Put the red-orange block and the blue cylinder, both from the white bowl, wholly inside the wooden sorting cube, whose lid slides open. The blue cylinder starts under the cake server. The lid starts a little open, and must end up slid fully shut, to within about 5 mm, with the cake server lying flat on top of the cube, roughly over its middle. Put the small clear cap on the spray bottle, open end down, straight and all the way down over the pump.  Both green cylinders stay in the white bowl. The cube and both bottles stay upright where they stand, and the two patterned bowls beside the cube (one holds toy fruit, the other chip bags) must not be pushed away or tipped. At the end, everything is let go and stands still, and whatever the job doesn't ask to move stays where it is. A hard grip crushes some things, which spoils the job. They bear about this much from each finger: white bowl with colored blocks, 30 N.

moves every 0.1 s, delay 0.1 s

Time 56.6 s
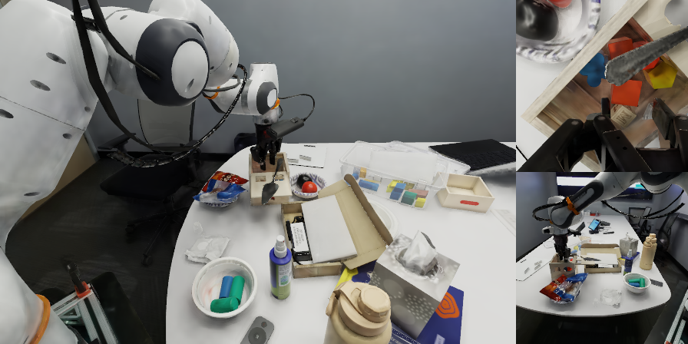C532 R500620448502600500428501430046e452512346

R491452473498507502493
R488471460498509502493
R486487449497511502494
R489496458497509501500
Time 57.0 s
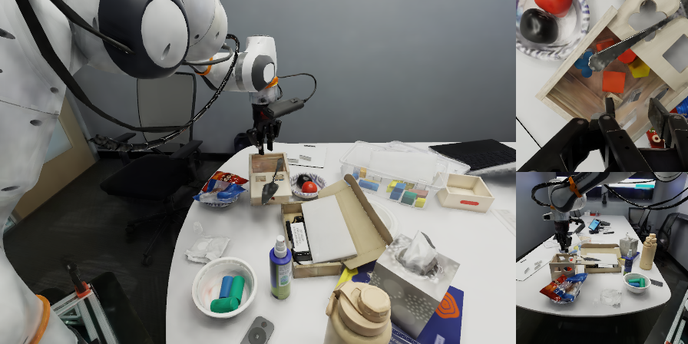C532 R498605442502600499425501434038e448502340

R489498459499510500495
R488498459500510499495
R487498455501511499495
R491497465501509499500
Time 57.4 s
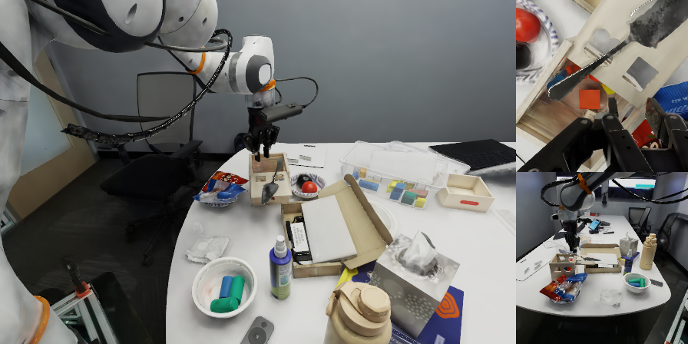C532 R495605430500600496420498440033e445494333

R491495463501509499495
R490495461501510499495
R489496456501511499500
R492496467501509499500
